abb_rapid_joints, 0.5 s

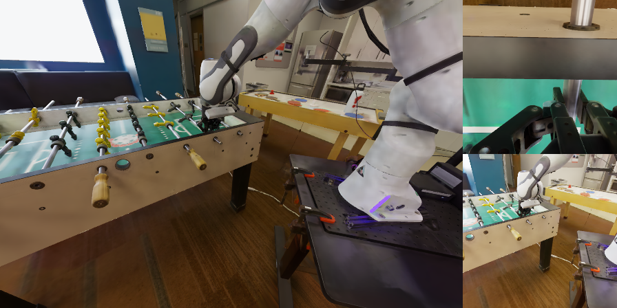R joints -11 39 -11 -102 7 147 17, 638 -259 65, 10 -9 -99, 70 71 1, 17. Camera 415 423 415, 11 -83 -55, -98 -17 5
MoveAbsJ [-11.0,39.0,-11.4,-102.3,7.4,147.4,17.4], vmax, fine, tool0;
g_MoveTo 17.1;

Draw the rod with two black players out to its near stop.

MoveAbsJ [-9.5,34.0,-12.7,-104.2,6.1,143.6,19.0], vmax, fine, tool0;
g_MoveTo 44.3;
